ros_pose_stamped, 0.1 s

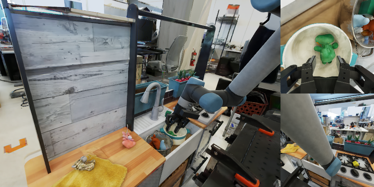R 656 -99 -42, 12 21 -97, 48 84 25, 44. Camera 327 458 429, 68 -61 -40, -64 -77 9
pose: {position: {x: 0.6562, y: -0.0995, z: -0.0422}, orientation: {x: 0.253, y: 0.959, z: 0.120, w: 0.030}}
gripper: {position: 0.0438}

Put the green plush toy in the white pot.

pose: {position: {x: 0.6564, y: -0.0996, z: -0.0361}, orientation: {x: 0.253, y: 0.960, z: 0.116, w: 0.033}}
gripper: {position: 0.0440}
